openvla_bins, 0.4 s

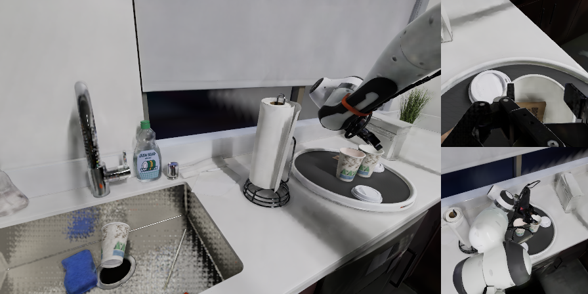R 596 -10 829, 76 61 22, -5 40 -92, 57. Camera 450, 5 -91 -40

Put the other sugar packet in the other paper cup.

128 121 128 131 130 135 197
